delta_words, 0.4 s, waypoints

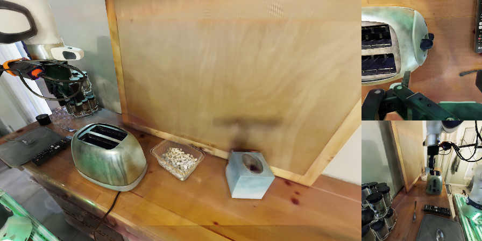R -385 305 488, 2 100 -2, -90 3 43, 88. Camera 546, 3 57 82, 100 -5 0

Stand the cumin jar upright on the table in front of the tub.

R left 15 up 18 away 36 close 37
